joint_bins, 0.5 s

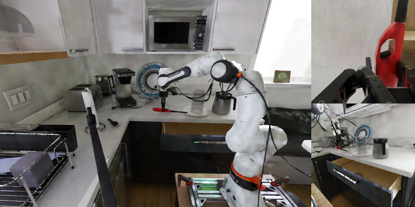R joints 12 25 28 -95 -13 118 -47, 547 387 71, 1 1 -100, -100 2 -1, 40. Camera -516 425 559, 92 2 -38, 3 -100 0

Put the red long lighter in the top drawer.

116 89 128 72 142 157 136 0
